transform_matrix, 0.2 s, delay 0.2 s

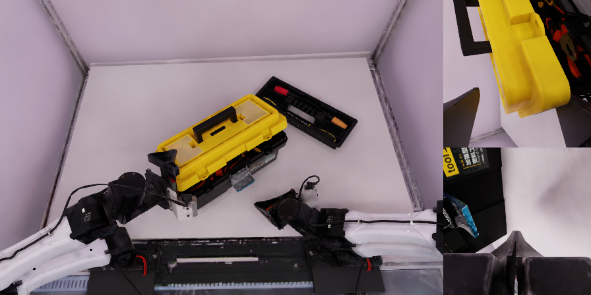R 135 -85 50, 67 46 -58, -46 -35 -82, 0. L 177 137 212, 64 -66 -38, -51 1 -86, 89. Camera -199 -9 956, 51 3 -86, -1 -100 -4
right matrix: 0.581 -0.455 0.675 0.135 -0.813 -0.355 0.461 -0.085 0.029 -0.816 -0.577 0.050; gripper: 0.000
left matrix: -0.573 -0.506 0.645 0.177 -0.751 0.008 -0.661 0.137 0.329 -0.863 -0.384 0.212; gripper: 0.089

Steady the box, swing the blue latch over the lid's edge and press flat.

right matrix: 0.581 -0.447 0.680 0.137 -0.814 -0.328 0.479 -0.079 0.009 -0.832 -0.555 0.059
left matrix: -0.623 -0.496 0.605 0.158 -0.728 0.086 -0.680 0.154 0.285 -0.864 -0.415 0.200; gripper: 0.088
